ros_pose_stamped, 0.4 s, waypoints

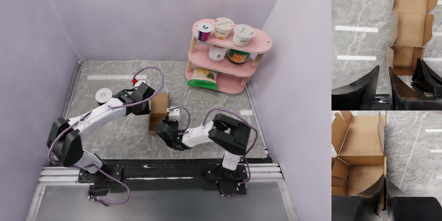R 268 -36 63, 93 1 -37, 0 -100 0, 6. L 281 98 158, 58 -6 -82, 5 -99 11, 21. Camera -187 17 949, 51 -3 -86, -2 -100 3
right_pose: {position: {x: 0.2682, y: -0.0360, z: 0.0632}, orientation: {x: -0.826, y: 0.000, z: -0.563, w: 0.003}}
right_gripper: {position: 0.0063}
left_pose: {position: {x: 0.2812, y: 0.0980, z: 0.1583}, orientation: {x: 0.952, y: 0.038, z: 0.300, w: 0.044}}
left_gripper: {position: 0.0214}

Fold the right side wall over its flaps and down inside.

right_pose: {position: {x: 0.2682, y: -0.0359, z: 0.0632}, orientation: {x: -0.826, y: -0.001, z: -0.563, w: 0.003}}
right_gripper: {position: 0.0000}
left_pose: {position: {x: 0.2726, y: 0.1000, z: 0.1549}, orientation: {x: 0.957, y: 0.026, z: 0.283, w: 0.058}}
left_gripper: {position: 0.0223}
